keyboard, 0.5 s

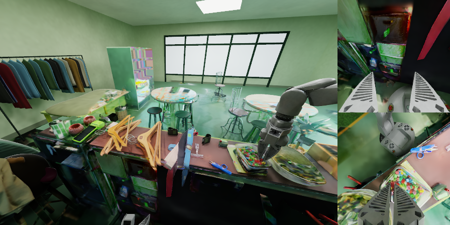R 488 490 434, 1 100 1, -65 0 76, 9. L -178 828 318, 0 65 76, 100 1 -1, 119. Base. Camera 597, 0 46 89, 100 0 0

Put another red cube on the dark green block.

R> a6 r4 w6 e1 x9
